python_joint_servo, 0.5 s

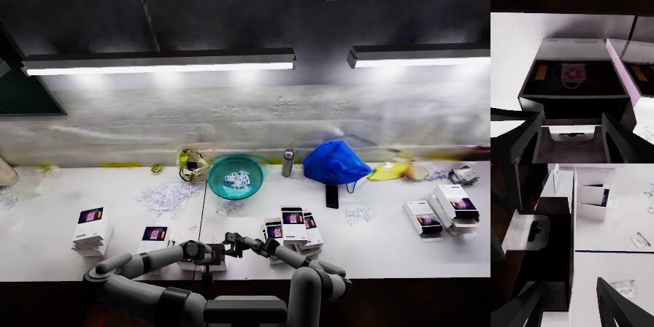R joints -19 37 -57 -111 14 11 -36, 339 120 170, -2 90 -43, 100 2 0, 43. L joints -77 70 -101 -127 -59 -19 -48, 281 164 202, 20 1 -98, -2 100 1, 50. Camera -90 -18 1289, 65 2 -76, 0 -100 -3
right.servo_j([-0.334, 0.653, -0.989, -1.945, 0.249, 0.200, -0.621])
right.gripper.move(0.043)
left.servo_j([-1.340, 1.228, -1.766, -2.221, -1.026, -0.332, -0.834])
left.gripper.move(0.050)

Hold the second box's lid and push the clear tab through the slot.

right.servo_j([-0.205, 0.649, -0.903, -1.851, 0.293, -0.087, -0.701])
right.gripper.move(0.000)
left.servo_j([-1.340, 1.227, -1.768, -2.221, -1.029, -0.327, -0.831])
left.gripper.move(0.040)
